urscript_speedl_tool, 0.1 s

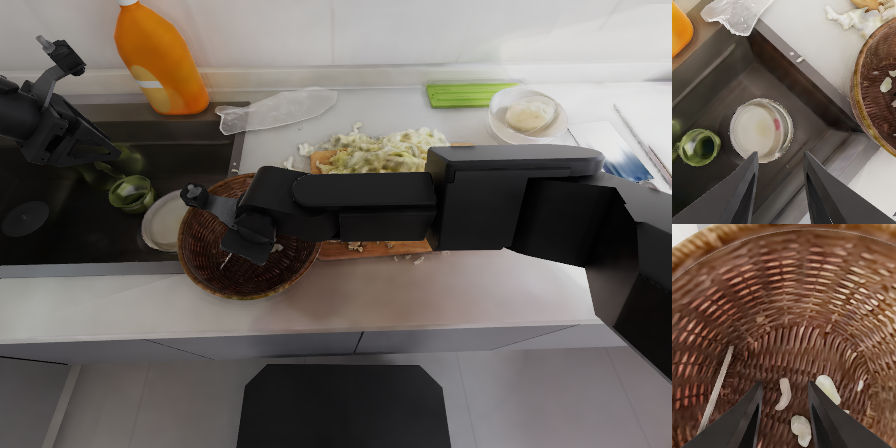R -148 451 222, -41 91 11, 27 1 96, 36. L -345 331 324, 35 87 35, 70 0 -71, 35. Base. Camera 489, 0 87 50, 100 0 0

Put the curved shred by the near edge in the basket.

speedl(in_tool([0.028, -0.042, -0.061, 0.01, 0.07, -0.06]), a=5) # right
rq_move(160) # right
speedl(in_tool([0.000, 0.000, 0.000, 0.00, 0.00, 0.00]), a=5) # left
rq_move(162) # left
set_base([0.000, 0.000, 0.00])
